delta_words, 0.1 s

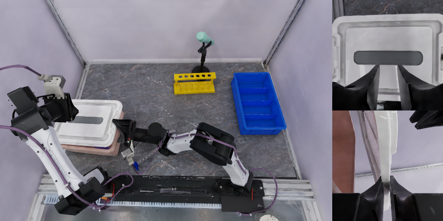R -243 753 374, -98 -17 10, 17 -98 -3, 9. L -381 652 384, 11 64 76, 99 -4 -10, 25. Camera 967, -3 87 50, 100 4 0

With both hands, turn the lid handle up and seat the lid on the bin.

R left 18 down 12 away 2 tipnear 2 ccw 1 tipleft 1 close 9 L left 9 down 18 away 1 tipnear 10 ccw 1 close 2
